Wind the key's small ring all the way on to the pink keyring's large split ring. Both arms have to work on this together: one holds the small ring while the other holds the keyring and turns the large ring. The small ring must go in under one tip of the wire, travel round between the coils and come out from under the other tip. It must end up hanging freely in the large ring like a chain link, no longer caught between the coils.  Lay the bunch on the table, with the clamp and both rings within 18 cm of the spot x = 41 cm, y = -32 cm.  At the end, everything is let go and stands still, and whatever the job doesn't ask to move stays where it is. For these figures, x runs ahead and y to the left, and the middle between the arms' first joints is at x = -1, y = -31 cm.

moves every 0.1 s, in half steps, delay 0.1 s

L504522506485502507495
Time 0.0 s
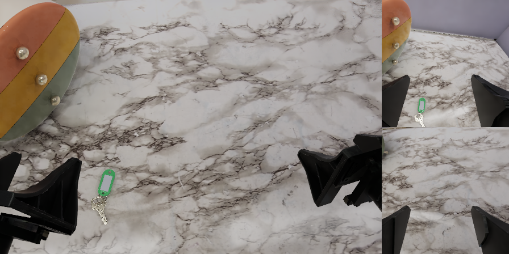C567 R544639308460528587591525534089 L457623297522495597592467478089

L507546511473506514495
L511562517460508519491
L513558519456510521494
L511550519458510523491
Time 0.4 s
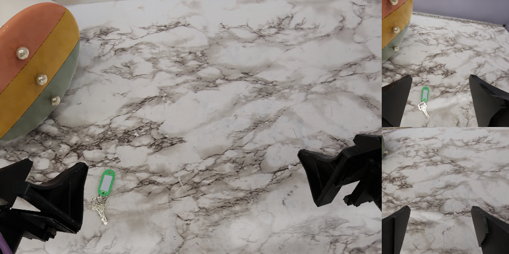C567 R544639308460528587591525534089 L458632298523511597593469481081

L511550517458512523495
L509556513456512525492
L509558513454512524495
L507556513454512524492
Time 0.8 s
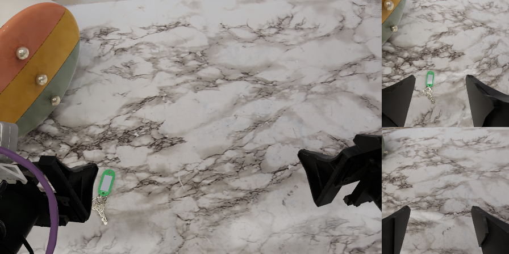C567 R544639308460528587591525534089 L459642301525536590595474484072

L507554511454514524495
L507554509456514523492
L507554509456514523494
L507554509454514522491
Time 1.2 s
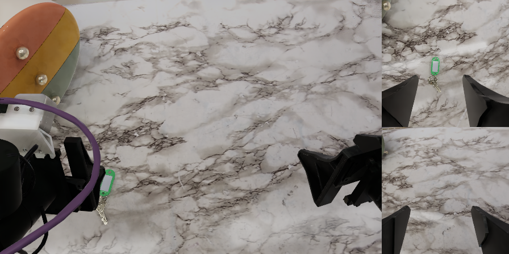C567 R544639308460528587591525534089 L461652303524559577597481485063

L507552509454514522495
L509552507454514522492
L510554503454514522495
L508556501452514522492
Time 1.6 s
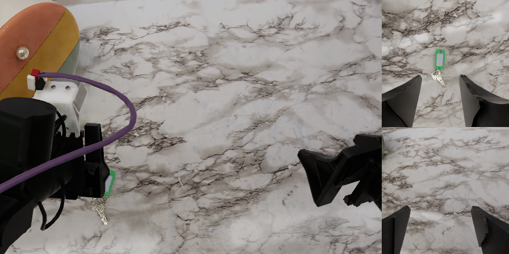C567 R544639308460528587591525534089 L461661305519577560598488484054

L508556501452514524495
L510552499454516522491
L508546495458514521494
L505536490463512517500
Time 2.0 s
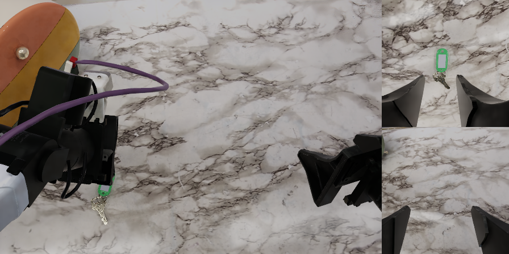C567 R544639308460528587591525534089 L463671307513591540598494482044

L501518488475510512500
L501512488479508510495
L501508490481508509495
L504510498483508509500
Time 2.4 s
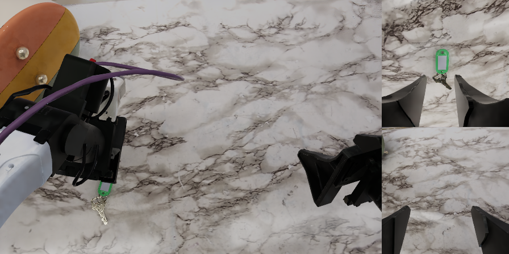C567 R544639308460528587591525534089 L463676307509596528598496480039

L504512498483508509500
L502514494483508509500
L502512494483508509500
L502508496485508509500
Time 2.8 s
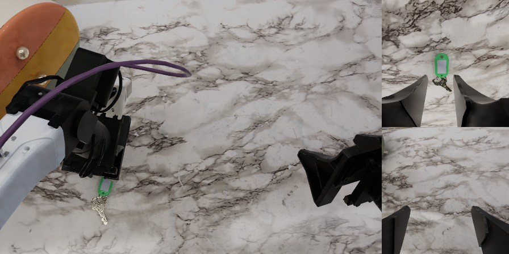C567 R544639308460528587591525534089 L463679307507598521598498478038

L502502494489506507500
L501498492492506505500
L499494492494504505500
L498492496496504504500
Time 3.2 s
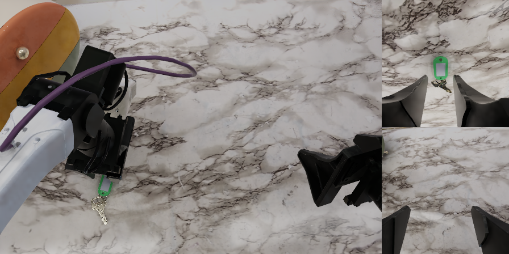C567 R544639308460528587591525534089 L463680307506599516597498477038

L500492498498504504500
L500494498
L500494498
hold
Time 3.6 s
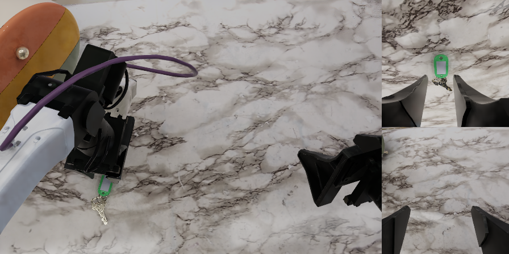C567 R544639308460528587591525534089 L463680307505599516597499477038

hold
hold
hold
hold
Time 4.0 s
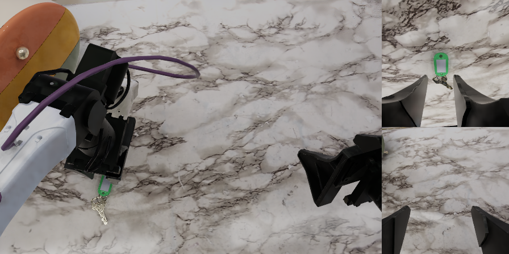C567 R544639308460528587591525534089 L463679307504599515597500475038

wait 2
L500506500
L500512500
L500514498
L498518498
L498524494500502500500
L497526492
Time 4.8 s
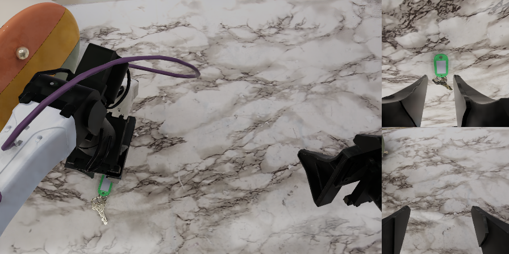C567 R544639308460528587591525534089 L463679307504599515597500475038

L495530490
L497530492
L497526492
L496526494
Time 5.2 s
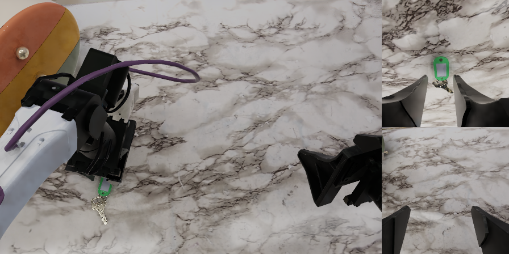C567 R544639308460528587591525534089 L463682306504599515597500475038

L498524494
L496526494
L497528492
L497528492
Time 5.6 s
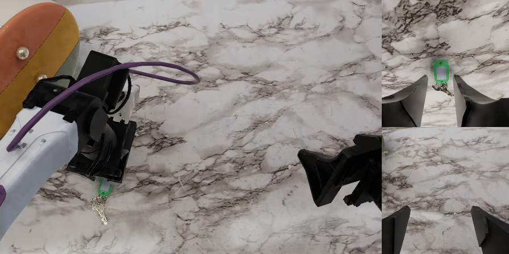C567 R544639308460528587591525534089 L463683307504599516597500474038

L497526492
L496524494
L497522492
L497522492
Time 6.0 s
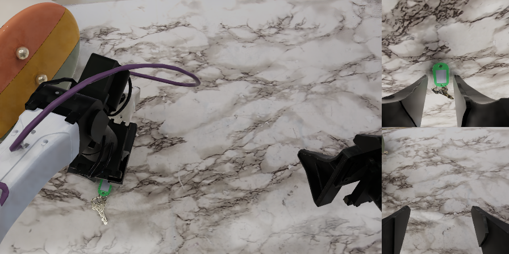C567 R544639308460528587591525534089 L463685307504599516597500474038

L497524492
L497524492
L497524490
L497524490
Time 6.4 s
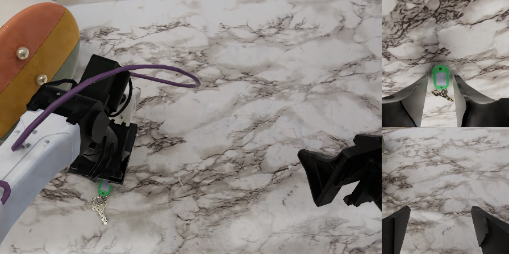C567 R544639308460528587591525534089 L463686307505599516597500474038

L497524490
L497522492
L497520492
L500500500500500500500
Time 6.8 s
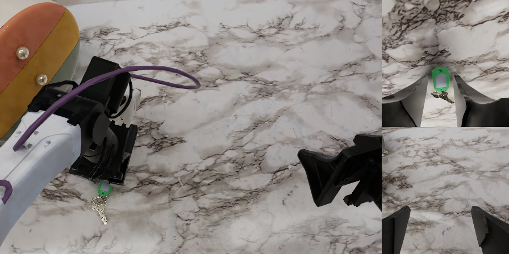C567 R544639308460528587591525534089 L463686307505599516597500474038

hold
L500498500
hold
L500500500500500500462
L500502500500500500462
L500502498500500500476
L500502498500500500480
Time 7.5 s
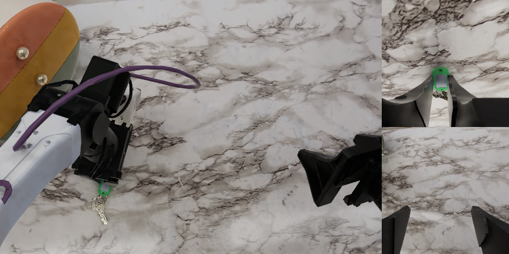C567 R544639308460528587591525534089 L463686307504599516597500474020

L500502498500500500480
L500502498500500500480
L506472496510508499490
L510442495522518500490
L512434495524518500490
L516408497534524497490
L517392507543526495490
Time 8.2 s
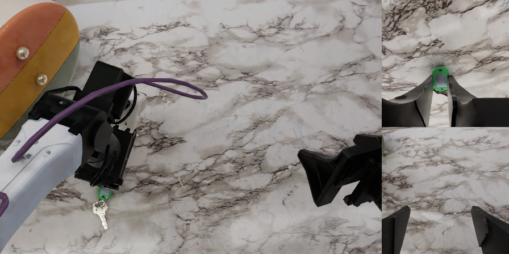C567 R544639308460528587591525534089 L465683305505598520595502468020

L510412505536522497490
L514418503538524497490
L516428503542526497490
L516436497544530498490
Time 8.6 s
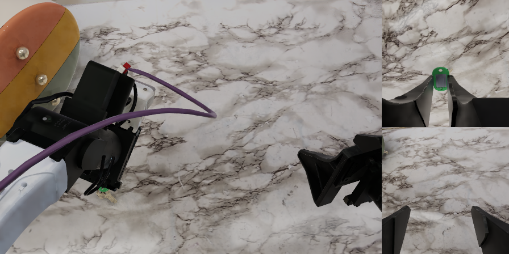C567 R544639308460528587591525534089 L467671304509594534590507457020

L520428502550534496490
L523424512555534494490
L525426516557534495490
L525430516557534495490
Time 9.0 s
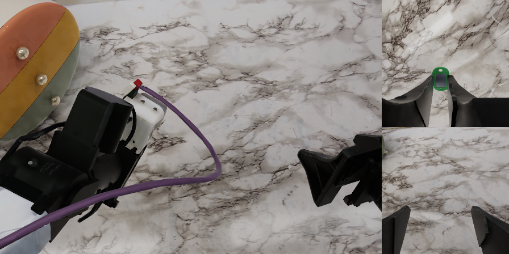C567 R544639308460528587591525534089 L468665301516586548582515445020

L527432516559536495490
L527430516559536493490
L527426516559536493490
L529424516559536491490
